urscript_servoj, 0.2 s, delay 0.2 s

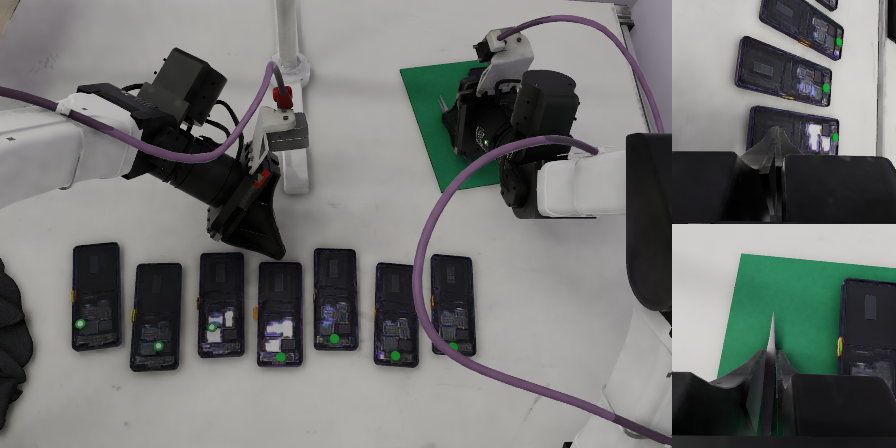R joints 1 121 57 37 -15 -6, 513 -249 22, 85 29 -44, 30 -95 -3, 8. L joints -28 119 77 -26 59 26, 291 -9 60, -24 -84 -48, -83 -7 55, 0. Camera -2 4 722, 44 -11 -89, -2 -99 11
servoj([0.0237, 2.1090, 0.9867, 0.6465, -0.2623, -0.0985]) # right
rq_move(230) # right
servoj([-0.4972, 2.0804, 1.3372, -0.4499, 1.0224, 0.4549]) # left
rq_move(255) # left

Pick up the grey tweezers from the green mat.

servoj([0.0234, 2.0591, 0.9931, 0.6735, -0.2638, -0.0953]) # right
rq_move(255) # right
